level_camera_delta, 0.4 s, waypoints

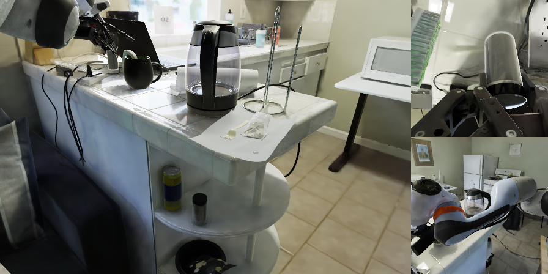R -361 171 1100, 24 81 54, -91 -1 42, 43. Camera 281, 1 43 90, 100 -3 0

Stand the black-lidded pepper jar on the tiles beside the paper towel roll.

R594445498498488499460
